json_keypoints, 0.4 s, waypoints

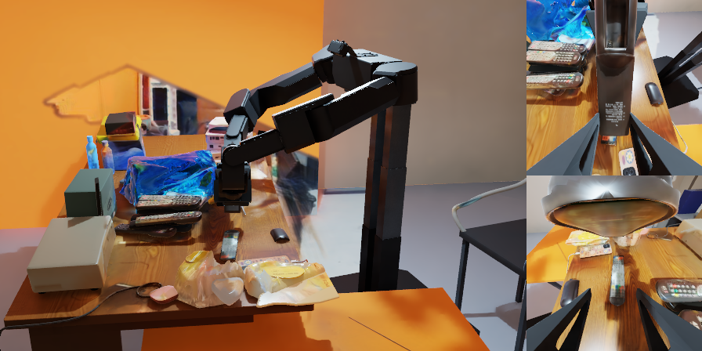R 485 84 136, 28 86 -44, 95 -32 -2, 65. L 530 218 154, -20 -69 -69, -96 29 -2, 42. Camera 1008 1740 816, -33 -88 -34, -94 35 0
{"right": {"points": [451.6, -18.4, 188.5, 444.6, 97.8, 137.2, 524.9, 71.0, 135.4]}, "left": {"points": [554.2, 301.4, 237.5, 500.6, 227.2, 153.9, 560.0, 209.1, 155.0]}}

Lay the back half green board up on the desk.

{"right": {"points": [436.7, -68.1, 264.6, 423.8, 57.6, 248.0, 507.0, 36.8, 247.3]}, "left": {"points": [526.6, 278.6, 244.6, 477.2, 171.6, 212.6, 521.2, 160.5, 213.8]}}
